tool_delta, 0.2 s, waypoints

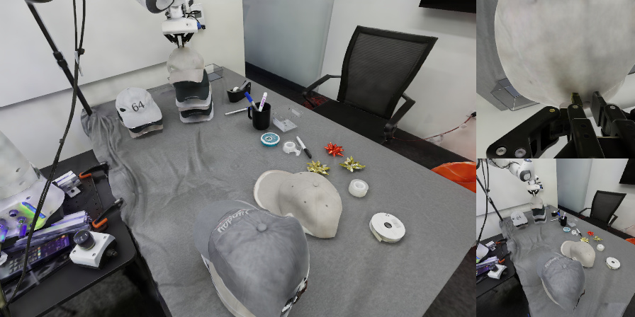R -281 323 1147, -14 89 43, -98 -6 -20, 17. Camera 617, -4 67 74, 100 6 0

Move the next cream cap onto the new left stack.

R520489524502501500483
